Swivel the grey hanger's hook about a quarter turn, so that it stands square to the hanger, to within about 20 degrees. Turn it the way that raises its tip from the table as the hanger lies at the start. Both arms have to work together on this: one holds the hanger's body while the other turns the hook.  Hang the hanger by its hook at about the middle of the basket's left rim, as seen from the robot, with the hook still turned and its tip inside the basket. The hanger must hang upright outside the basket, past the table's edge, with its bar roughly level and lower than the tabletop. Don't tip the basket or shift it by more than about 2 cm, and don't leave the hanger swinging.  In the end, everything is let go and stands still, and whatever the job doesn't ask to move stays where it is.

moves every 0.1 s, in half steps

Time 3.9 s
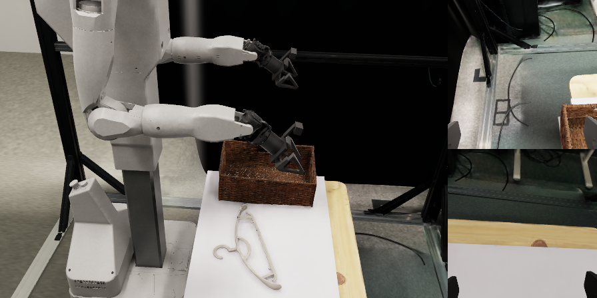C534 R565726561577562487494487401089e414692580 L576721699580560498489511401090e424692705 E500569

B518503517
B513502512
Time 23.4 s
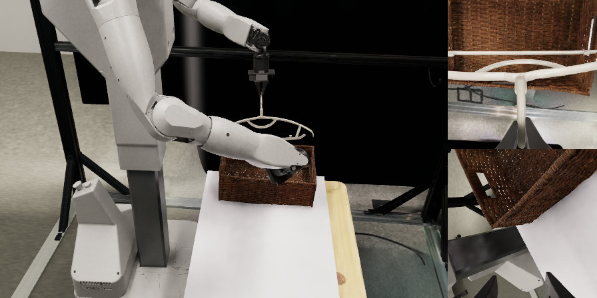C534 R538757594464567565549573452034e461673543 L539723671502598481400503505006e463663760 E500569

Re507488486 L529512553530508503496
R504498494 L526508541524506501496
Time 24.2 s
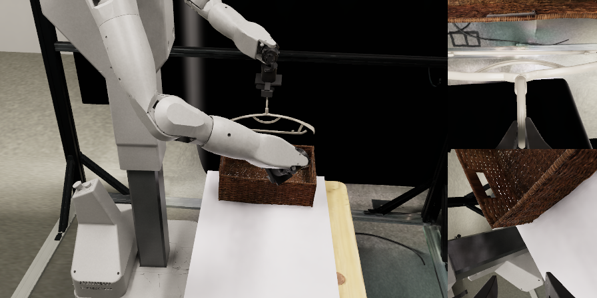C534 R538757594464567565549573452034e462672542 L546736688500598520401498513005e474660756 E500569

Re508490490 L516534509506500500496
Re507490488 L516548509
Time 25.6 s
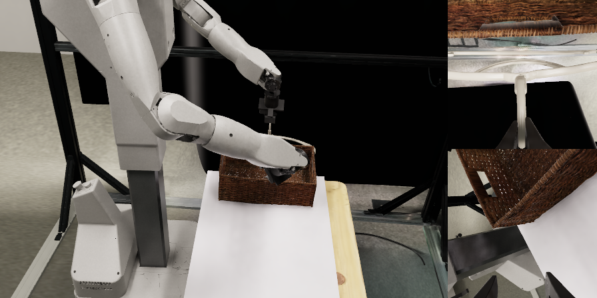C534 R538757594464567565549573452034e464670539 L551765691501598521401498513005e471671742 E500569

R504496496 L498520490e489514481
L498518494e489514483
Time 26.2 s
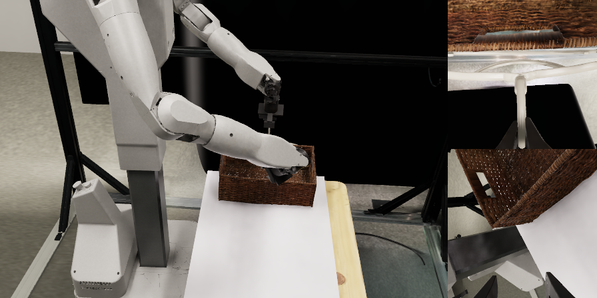C534 R538756594464567565549573452034e464669539 L550770691500598521401498512005e470674738 E500569

L498504494
L498500496
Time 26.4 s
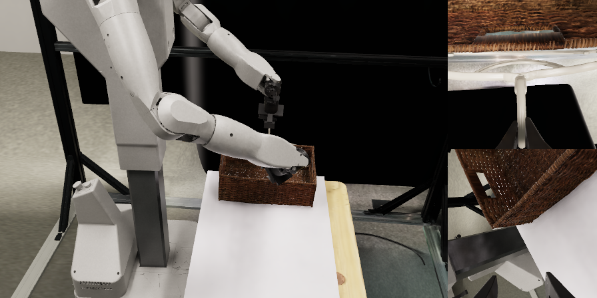C534 R538756594464567565549573452034e464669539 L550770691500598521401498512005e470674738 E500569

L500500496
hold
hold
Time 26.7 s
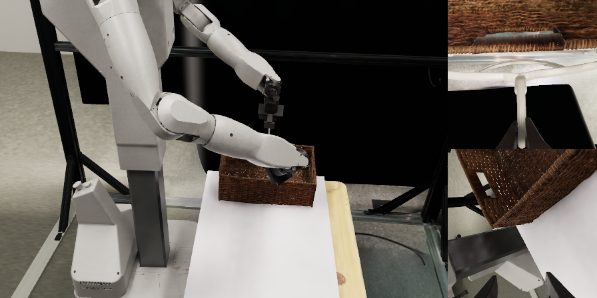C534 R538756594464567565549573452034e464669539 L550770690500598521401498513005e470674738 E500569

hold
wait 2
L500504492
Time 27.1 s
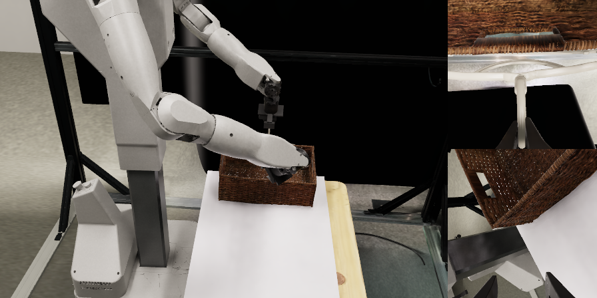C534 R538756594464567565549573452034e464669539 L550770690500598521401498513005e470674737 E500569

L497510482
L497524472498502500496
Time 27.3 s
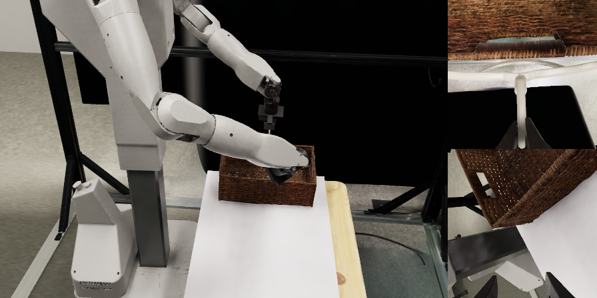C534 R538756594464567565549573452034e464669539 L551771688501598520401498513005e470675736 E500569

L497532470
L495528478
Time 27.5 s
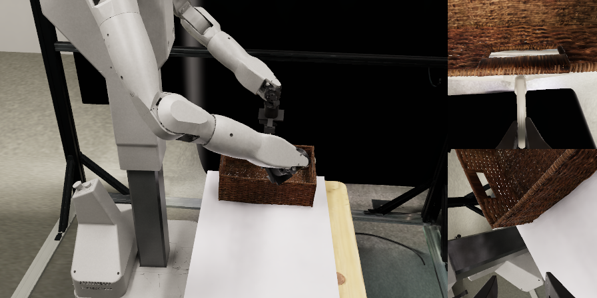C534 R538756594464567565549573452034e464669539 L551774686501598520401499513005e470675734 E500569

L495526486500502500496
L500524494
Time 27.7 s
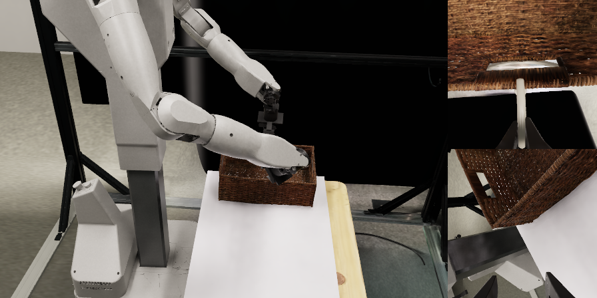C534 R538756594464567565549573452034e464669539 L550777684502598519401499514005e470676731 E500569

L498524498
L496520496
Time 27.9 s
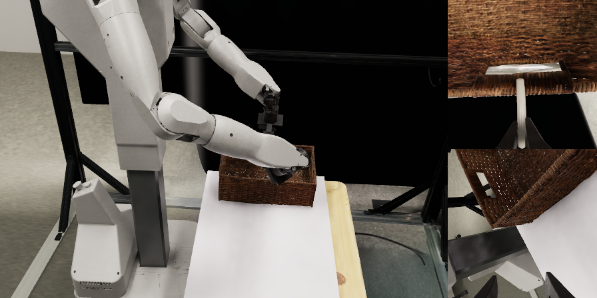C534 R538756594464567565549573452034e464669539 L550779684502598520401499514005e470677730 E500569

L498516494
L500514496
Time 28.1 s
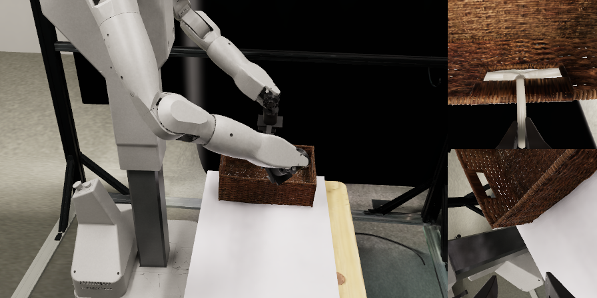C534 R538756594464567565549573452034e464669539 L550780684502598520401499514005e470677729 E500569

L500514498
L500514500
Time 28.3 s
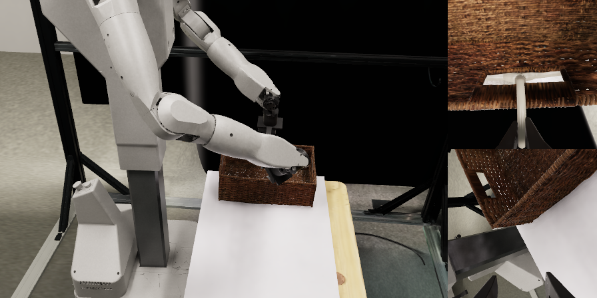C534 R538756594464567565549573452034e464669539 L550782684502598520401499514005e470678727 E500569

L500512500
L498506500
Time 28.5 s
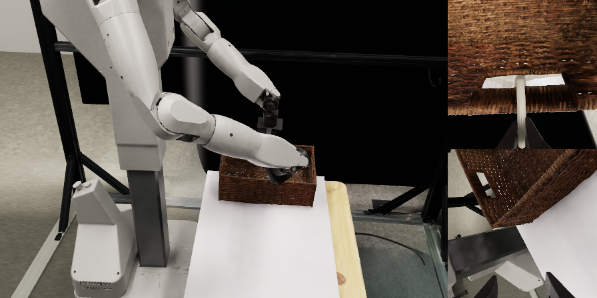C534 R538756594464567565549573452034e464669539 L550783684502598520401499514005e470678727 E500569

hold
hold
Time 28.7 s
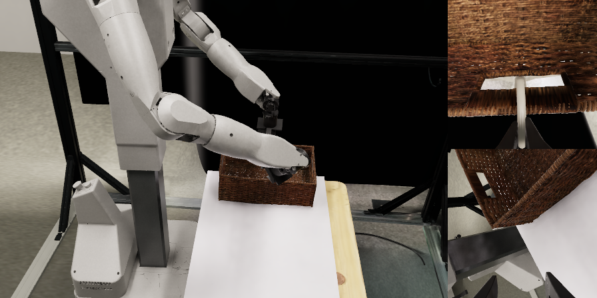C534 R538756594464567565549573452034e464669539 L550783684502598520401499514005e470678727 E500569

hold
hold
L500500502498500500530
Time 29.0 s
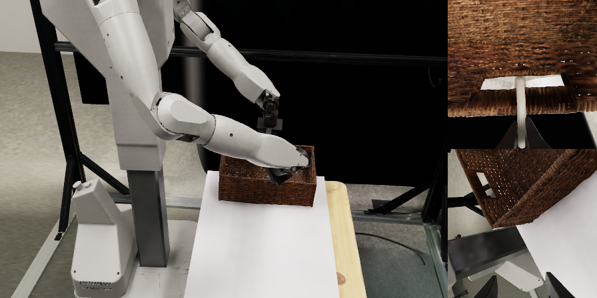C534 R538756594464567565549573452034e464669539 L550783684502598520401499515008e470678727 E500569

L500500502498500500530
L498498500500500502523
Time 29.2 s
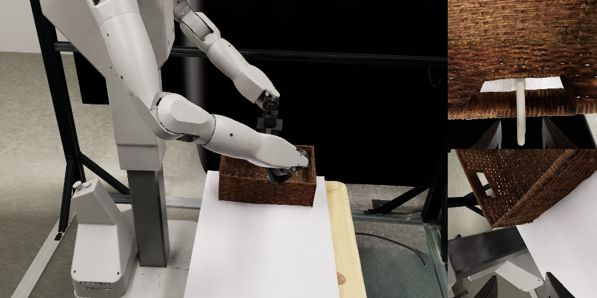C534 R538756594464567565549573452034e464669539 L550783683501598519401499515032e470678727 E500569

L500496498500500500505
L502490500
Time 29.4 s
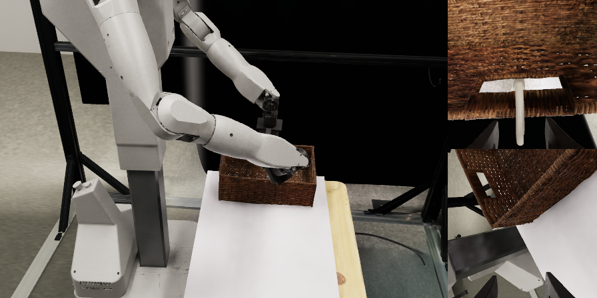C534 R538756594464567565549573452034e464669539 L550783683501598519401499515034e470678727 E500569

L500486500
L500462498
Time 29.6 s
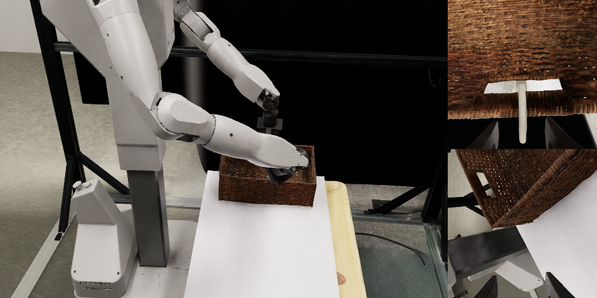C534 R538756594464567565549573452034e464669539 L549781681501598518401499515034e470678728 E500569

L500438500
L504426500
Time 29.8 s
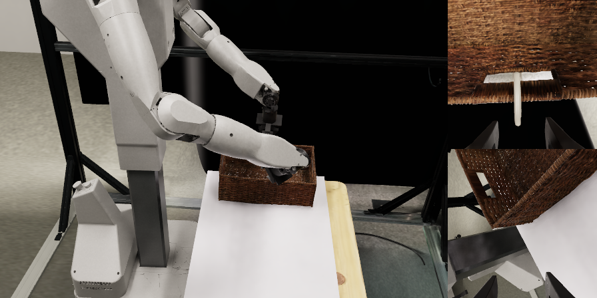C534 R538756594464567565549573452034e464669539 L549775681501598518401498514034e470677731 E500569

L506426500
L508440500
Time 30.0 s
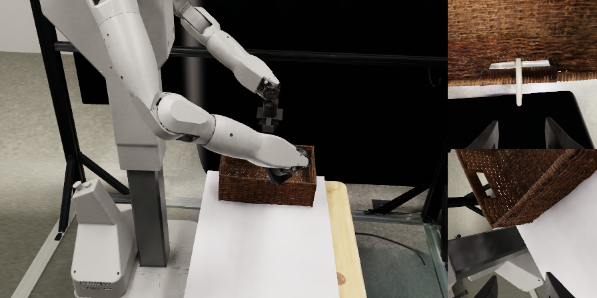C534 R538756594464567565549573452034e464669539 L549768680501598518401498514034e470675734 E500569

L506454500
L502476502
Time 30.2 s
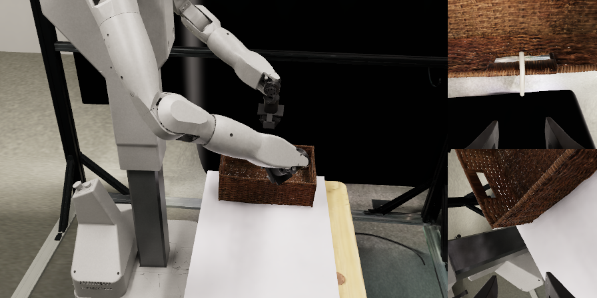C534 R538756594464567565549573452034e464669539 L549764680502598518401499515034e471674736 E500569

L500492504
L500498504
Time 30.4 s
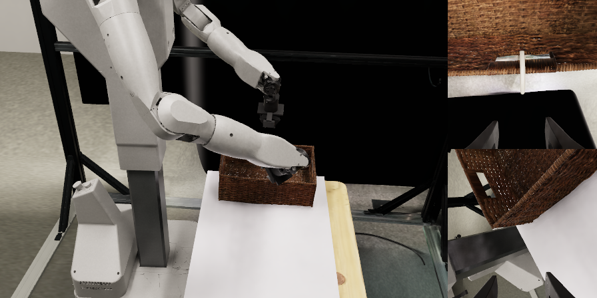C534 R538756594464567565549573452034e464669539 L549763679502598518401499515034e471674736 E500569

L500500504
L500500504
L500500504
L500500504
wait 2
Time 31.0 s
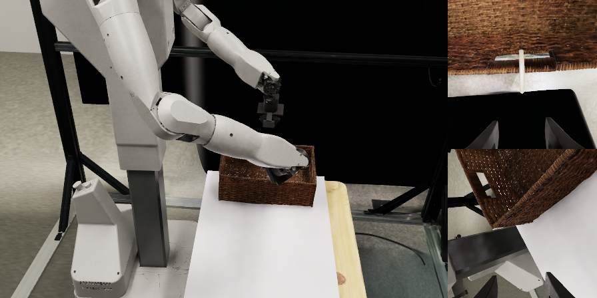C534 R538756594464567565549573452034e464669539 L549763680502598518401499515034e471674736 E500569

hold
hold
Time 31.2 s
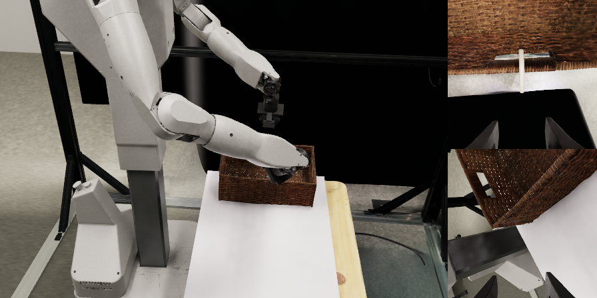C534 R538756594464567565549573452034e464669539 L549763680502598518401499515034e471674736 E500569

hold
hold
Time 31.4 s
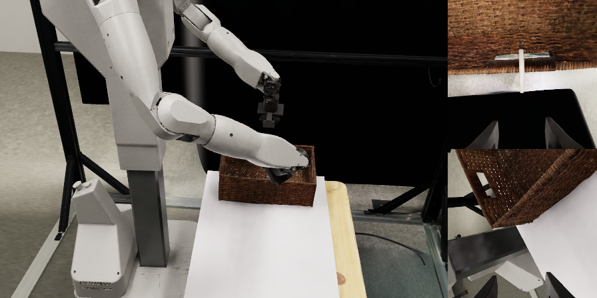C534 R538756594464567565549573452034e464669539 L549763680502598518401499515034e471674736 E500569

hold
hold
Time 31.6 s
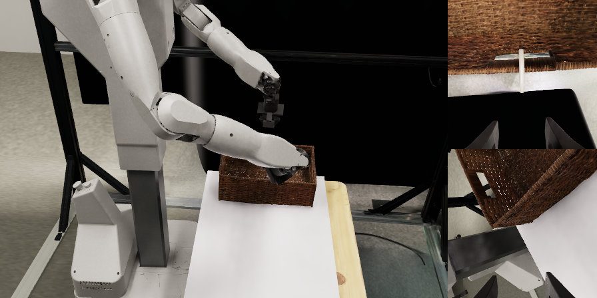C534 R538756594464567565549573452034e464669539 L549763680502598518401499515034e471674736 E500569

hold
hold
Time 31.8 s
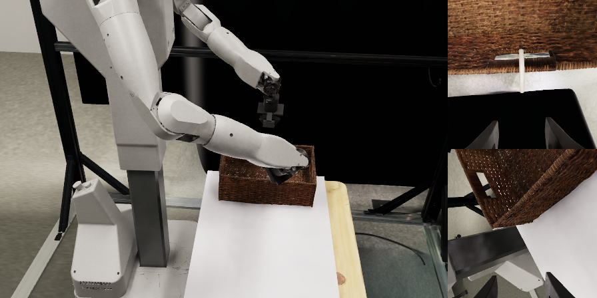C534 R538756594464567565549573452034e464669539 L549763680502598518401499515034e471674736 E500569

hold
hold
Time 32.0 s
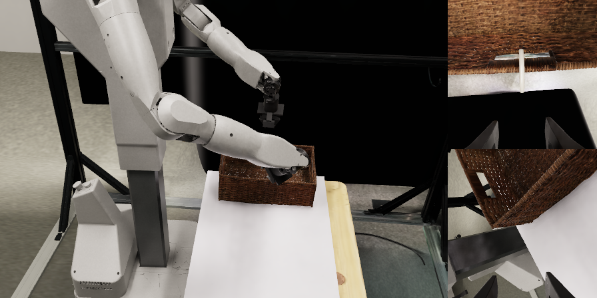C534 R538756594464567565549573452034e464669539 L549763680502598518401499515034e471674736 E500569

hold
hold
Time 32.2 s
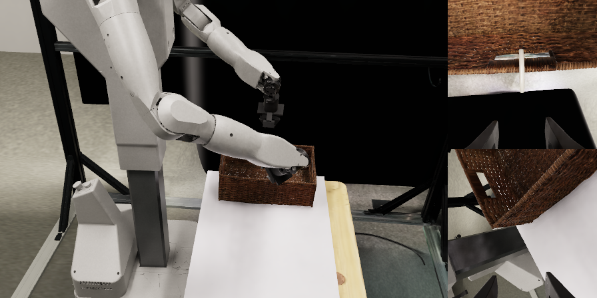C534 R538756594464567565549573452034e464669539 L549763680502598518401499515034e471674736 E500569

done
